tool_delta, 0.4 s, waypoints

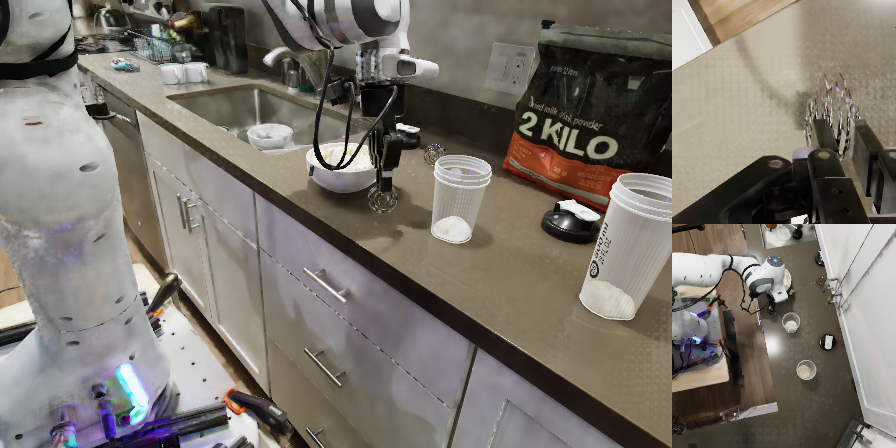R 92 321 682, 6 95 -30, -18 30 94, 15. Camera 404, 1 51 86, 100 -2 0

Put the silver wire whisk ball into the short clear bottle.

R469448382479499498485
